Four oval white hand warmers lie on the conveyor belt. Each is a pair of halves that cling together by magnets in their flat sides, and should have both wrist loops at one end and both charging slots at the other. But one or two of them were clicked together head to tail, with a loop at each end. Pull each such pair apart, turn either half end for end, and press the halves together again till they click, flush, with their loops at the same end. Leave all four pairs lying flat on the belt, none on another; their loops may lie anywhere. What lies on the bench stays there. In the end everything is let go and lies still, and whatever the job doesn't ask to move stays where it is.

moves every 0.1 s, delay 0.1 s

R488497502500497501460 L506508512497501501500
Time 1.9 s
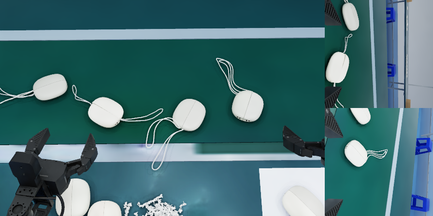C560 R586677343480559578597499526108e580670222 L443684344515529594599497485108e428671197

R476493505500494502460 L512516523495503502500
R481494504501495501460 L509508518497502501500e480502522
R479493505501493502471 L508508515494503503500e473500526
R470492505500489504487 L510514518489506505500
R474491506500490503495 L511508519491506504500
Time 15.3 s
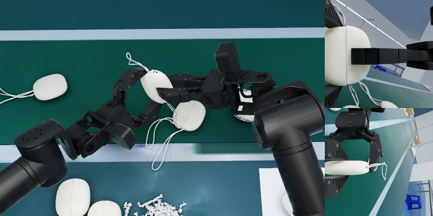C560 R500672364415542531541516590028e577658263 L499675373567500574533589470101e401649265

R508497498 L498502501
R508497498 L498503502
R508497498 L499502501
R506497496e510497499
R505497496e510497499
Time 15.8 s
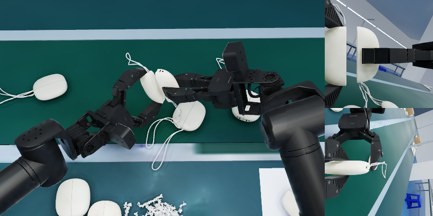C560 R503670364415542532542516590028e580658262 L498675374567500574533589470101e402649265

R503499497519490493490
R499499498539480487490
R500508495543477484490
R501509495541478484490
R501506496525487490490
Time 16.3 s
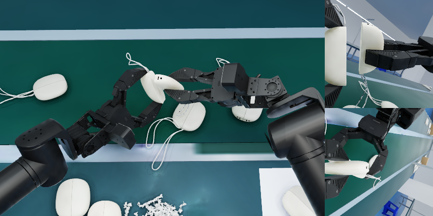C560 R504669364415542532515461591028e588655261 L499675374567500574533589470101e402649265

R501503499526487490490
R500500499539480486490
R502502500544478484490
R503501502544478485490
R502499502543477485490
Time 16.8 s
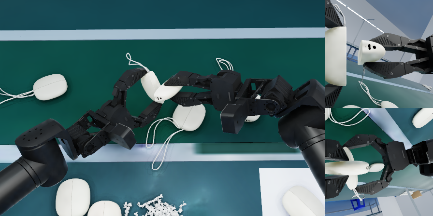C560 R504670363415543532473414544028e591648267 L499675374567500574533589470101e402649265

R502497504540480486490
R501494503524488492490
R501495500524488492490
R501498499521489493490
R500496499528485490490
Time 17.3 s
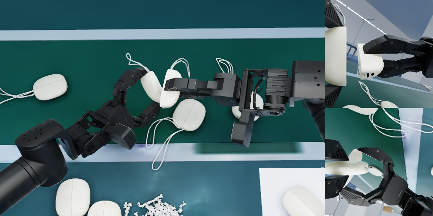C560 R505671364415543532450415481028e592638276 L499675374567500574533589470101e402649265

R500498500540480486490
R499497498545477484490
R498499495545477484490
R498501494544477484490
R498503494524486491490
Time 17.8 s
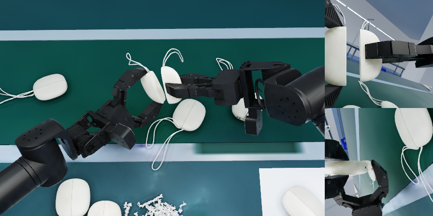C560 R505669365416543533453471417028e599633274 L499675374567500574533589470101e402649265

R498502495505496498490
hold
hold
hold
hold
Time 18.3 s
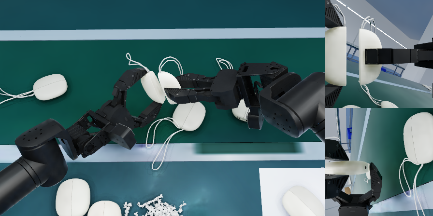C560 R505670364416543532458484410028e602632273 L499675374567500574533589470101e402649265

hold
hold
hold
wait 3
R495502502
R489504503
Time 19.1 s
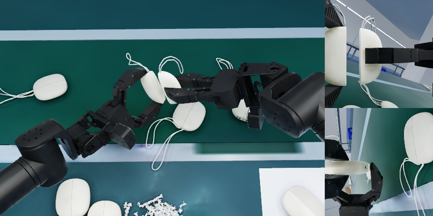C560 R504670364416543532458484410028e601632273 L499675374567500574533589470101e402649265

R487505503
R489504504
R494502503
R495502502
R493503502
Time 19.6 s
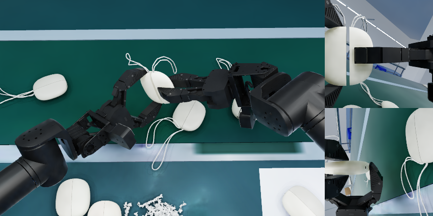C560 R500672365416543532458484411028e598633275 L498676374567500574533589470101e402649265

R492503502
R492503502 L501499499
R492503502 L502498499
R493503501 L504497498
R495502500498501501490 L506496497
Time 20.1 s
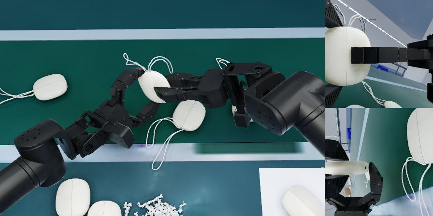C560 R498673366416543532458484411028e596634276 L497676375566501575533589470101e401649265

R496501500496502501490 L507496496
R497501499499500500490 L508495496
R497500499503498499490 L508495496
R497501499505497499490 L508495495
R497501499505497498490 L508495495
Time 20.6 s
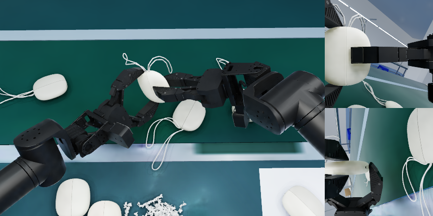C560 R497673367416543532458485411028e596634277 L496677375566501575533590470101e401649265

R498501499501499499490 L508496495
R498502498497501501490 L509497495
R498502498497501501490 L509496495
R497501499 L508496495
R497501499 L508496495
